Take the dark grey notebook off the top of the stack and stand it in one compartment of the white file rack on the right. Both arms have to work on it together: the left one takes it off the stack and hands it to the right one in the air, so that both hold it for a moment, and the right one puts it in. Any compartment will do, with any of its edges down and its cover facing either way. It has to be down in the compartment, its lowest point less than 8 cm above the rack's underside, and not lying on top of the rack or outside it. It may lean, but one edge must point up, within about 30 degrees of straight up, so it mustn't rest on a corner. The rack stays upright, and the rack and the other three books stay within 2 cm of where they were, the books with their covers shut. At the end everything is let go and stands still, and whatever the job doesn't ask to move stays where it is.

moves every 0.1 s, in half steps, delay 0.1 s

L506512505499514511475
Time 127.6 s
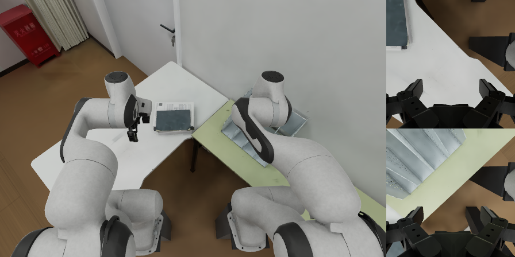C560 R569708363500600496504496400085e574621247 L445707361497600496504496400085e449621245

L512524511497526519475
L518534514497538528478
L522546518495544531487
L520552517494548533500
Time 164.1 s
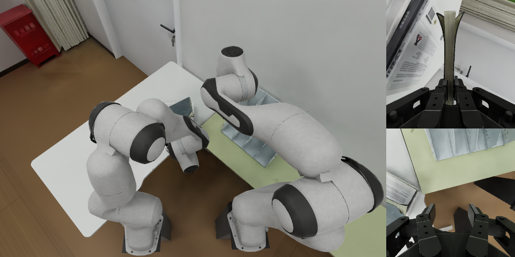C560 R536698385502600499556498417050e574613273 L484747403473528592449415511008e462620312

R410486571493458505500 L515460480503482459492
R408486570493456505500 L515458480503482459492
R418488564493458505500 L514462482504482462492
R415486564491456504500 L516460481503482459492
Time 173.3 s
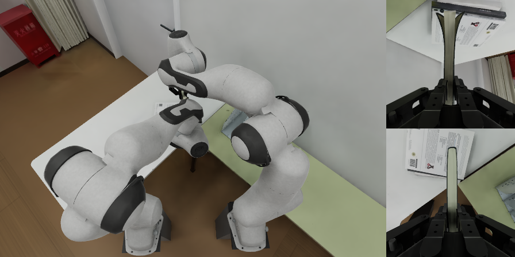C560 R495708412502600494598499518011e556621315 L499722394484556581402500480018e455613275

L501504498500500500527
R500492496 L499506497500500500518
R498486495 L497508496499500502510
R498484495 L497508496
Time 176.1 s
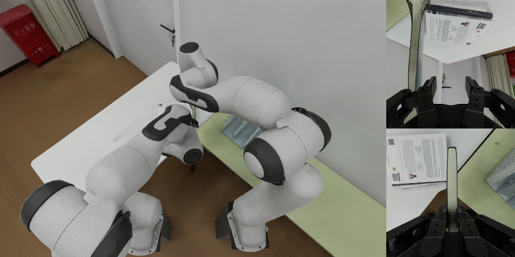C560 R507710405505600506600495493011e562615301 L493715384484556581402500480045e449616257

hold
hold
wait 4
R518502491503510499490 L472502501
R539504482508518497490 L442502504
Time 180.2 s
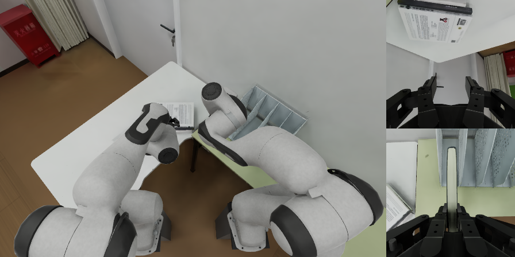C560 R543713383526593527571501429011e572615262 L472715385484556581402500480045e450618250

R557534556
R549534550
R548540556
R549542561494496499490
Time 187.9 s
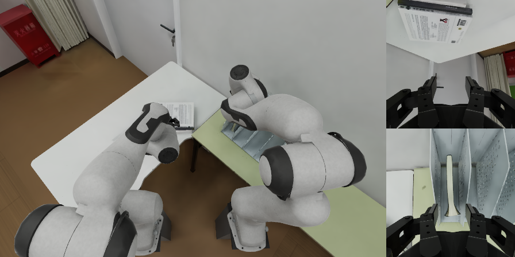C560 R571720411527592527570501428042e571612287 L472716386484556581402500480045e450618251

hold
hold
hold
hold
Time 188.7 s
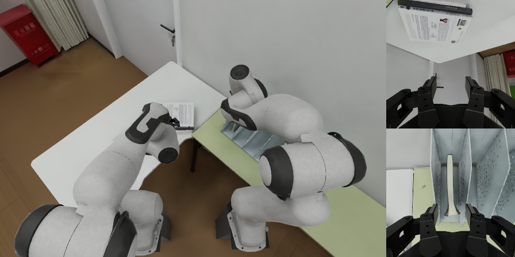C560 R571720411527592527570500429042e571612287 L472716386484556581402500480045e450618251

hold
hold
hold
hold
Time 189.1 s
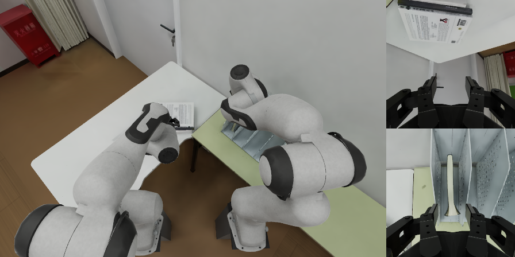C560 R571719411527592527570500429042e571612287 L472716386484556581402500480045e450618251

hold
hold
hold
hold
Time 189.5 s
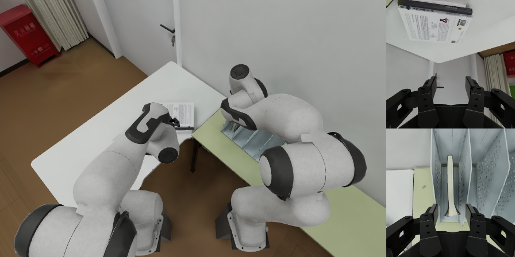C560 R571719411527592527570500429042e571612287 L472716386484556581402500480045e450618251

done
